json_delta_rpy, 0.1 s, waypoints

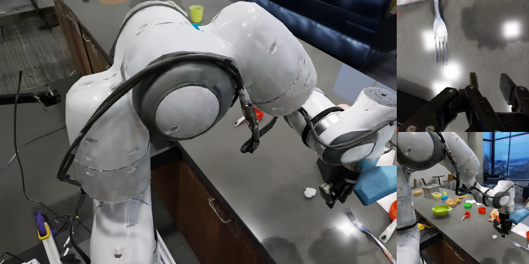R 506 -161 96, 3 -5 -100, -98 19 -4, 35. Camera -50 -331 786, 40 60 -69, 83 -56 0

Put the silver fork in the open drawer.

{"arm": {"position": {"x": 44.1, "y": -76.2, "z": -13.7}, "rotation": {"roll": 1.4, "pitch": 0.9, "yaw": 4.5}, "grip": 0.40}}
